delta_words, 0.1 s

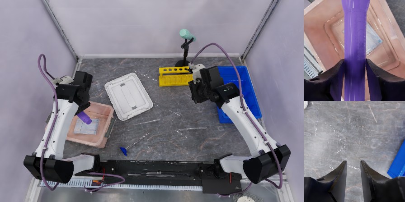R 175 742 449, -26 77 59, 92 0 40, 23. L -368 734 384, -57 76 31, 66 20 73, 33. Camera 967, -3 87 50, 100 4 0

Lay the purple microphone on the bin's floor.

R right 0 open 1 L left 5 up 1 near 18 tipnear 2 ccw 1 tipleft 3 close 33
